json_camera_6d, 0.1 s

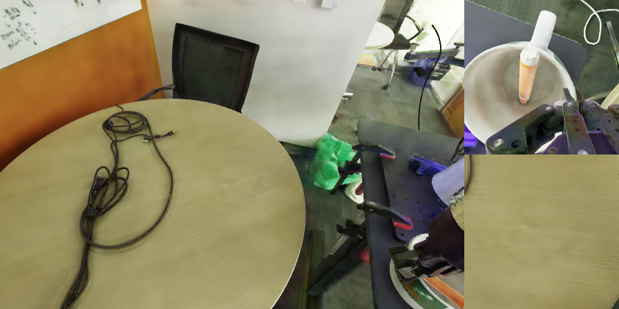R 281 190 357, 3 69 72, -100 3 0, 5. Camera 547, 4 -70 -71
{"arm": {"position": [0.281, 0.190, 0.357], "rotation": [0.021, 0.721, -0.693, -0.999, 0.034, 0.004], "gripper": 0.005}}

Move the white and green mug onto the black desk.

{"arm": {"position": [0.281, 0.190, 0.357], "rotation": [0.020, 0.721, -0.693, -0.999, 0.033, 0.005], "gripper": 0.036}}
